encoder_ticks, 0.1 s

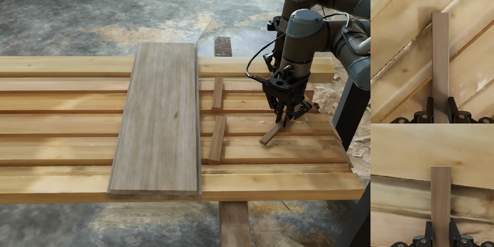R joints -29 -107 -119 -44 88 129, 365 48 32, 2 -4 -100, -93 -37 0, 22. L joints -75 -87 -144 -41 90 -48, 344 264 26, 0 0 -100, 89 -45 0, 19. Camera 441 1090 700, 17 -73 -66, -97 -24 1
1713,834,690,1545,3051,3511,22,1194,1061,413,1579,3068,1500,19

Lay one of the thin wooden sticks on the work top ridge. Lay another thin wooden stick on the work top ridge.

1713,877,714,1480,3051,3512,0,1194,1126,446,1484,3068,1500,0
